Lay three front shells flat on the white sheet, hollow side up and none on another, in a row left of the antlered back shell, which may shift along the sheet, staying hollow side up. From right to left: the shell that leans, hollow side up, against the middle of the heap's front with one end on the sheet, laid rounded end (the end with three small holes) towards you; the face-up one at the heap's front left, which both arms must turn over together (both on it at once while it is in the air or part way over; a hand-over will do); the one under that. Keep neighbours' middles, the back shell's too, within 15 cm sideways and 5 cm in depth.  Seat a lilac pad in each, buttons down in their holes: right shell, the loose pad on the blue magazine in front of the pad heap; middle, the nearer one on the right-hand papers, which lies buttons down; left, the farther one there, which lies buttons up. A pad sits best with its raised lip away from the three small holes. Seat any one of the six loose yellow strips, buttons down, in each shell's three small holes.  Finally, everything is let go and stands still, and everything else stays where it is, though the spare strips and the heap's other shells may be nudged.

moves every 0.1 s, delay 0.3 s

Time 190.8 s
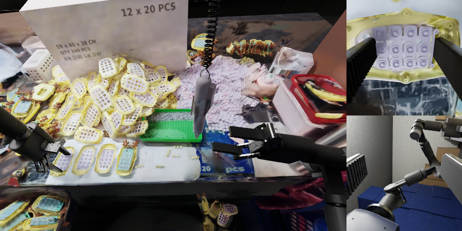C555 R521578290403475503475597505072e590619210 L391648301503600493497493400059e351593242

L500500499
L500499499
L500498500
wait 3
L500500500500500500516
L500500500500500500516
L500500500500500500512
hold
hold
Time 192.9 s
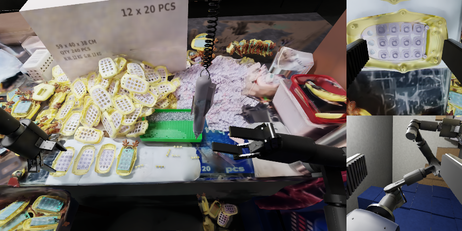C555 R521578290403475503475597505072e590619210 L391643300503600493497493400073e352592245

L537469500500500500460
L546462502501501499460
L546462503501501499475
L528478503501478501494
L510493502500454503500
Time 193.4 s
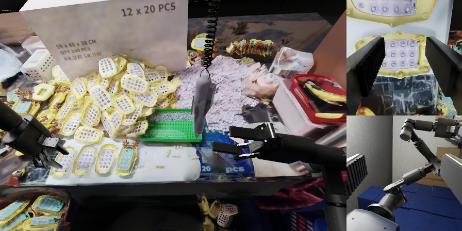C555 R521578290403475503475597505072e590619210 L404631299502600492498492400021e361591251

L504500499499473501500
L504501499499497499500
L501500500
hold
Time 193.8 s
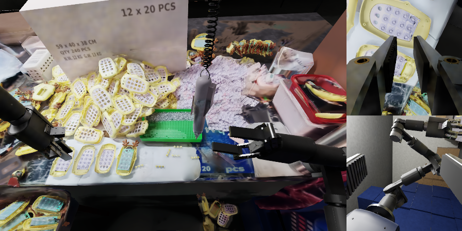C555 R521578290403475503475597505072e590619210 L409626300503600493538493408018e370591255

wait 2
L512504501e507501502
L544514504500501500500e526503506
L581524504500503500500e549504511
L605527500502506501500e564502512
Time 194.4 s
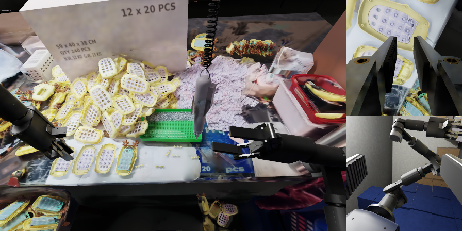C555 R521578290403475503475597505072e590619210 L410627300503600493538492408018e375592256

L609522496504507502500e567498510
L595514493505506501500e560495507
L561506494504505500500e539495503
L524501496501503500500e516498501
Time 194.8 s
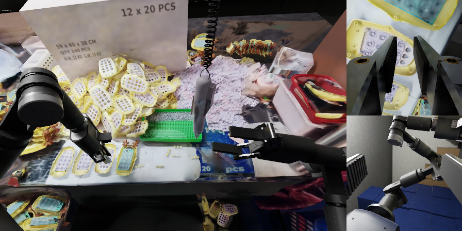C555 R521578290403475503475597505072e590619210 L454639299500600497533497405018e395593258

L505499499
hold
hold
hold
